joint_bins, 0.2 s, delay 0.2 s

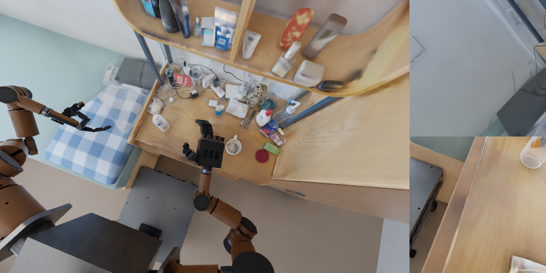R joints 115 -92 37 86 -75 -68 -67, 464 -124 184, 11 67 -74, -92 35 19, 112, tips -94 -58 161, -149 -176 145, -126 -199 143, -38 -91 42, -19 -109 35. L joints -71 -54 -155 95 -109 -126 -16, 433 510 116, 94 0 -35, 0 -100 1, 151, tips -94 46 167, -183 208 115, -159 231 111, -37 91 42, -18 109 36. Camera 336 -230 1031, 18 6 -98, 34 -94 0

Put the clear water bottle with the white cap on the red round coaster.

147 128 128 109 144 153 135 178 128 127 127 131 131 129 131 131 129 128 128 128 128 128 128 128 128 128 128 128 128 128 255 128 128 128 128 128 128 128 128 128 128 128 128 128 128 128
